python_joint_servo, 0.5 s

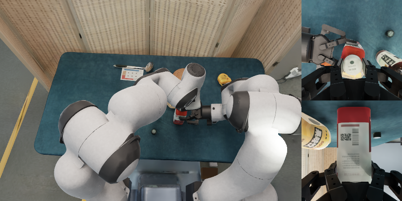R joints 2 24 -11 -142 81 100 -30, 405 -94 104, 4 96 -28, -100 4 1, 57. L joints -34 4 -6 -131 1 136 83, 401 -88 193, 1 -1 -100, -20 98 -1, 37. Camera -45 59 1135, 45 2 -89, 6 -100 1
right.servo_j([0.030, 0.416, -0.190, -2.472, 1.418, 1.743, -0.528])
right.gripper.move(0.057)
left.servo_j([-0.595, 0.072, -0.104, -2.288, 0.013, 2.369, 1.441])
left.gripper.move(0.037)

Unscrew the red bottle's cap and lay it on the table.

right.servo_j([0.028, 0.444, -0.185, -2.440, 1.417, 1.736, -0.528])
right.gripper.move(0.017)
left.servo_j([-0.604, 0.075, -0.092, -2.271, 0.013, 2.345, 0.540])
left.gripper.move(0.000)
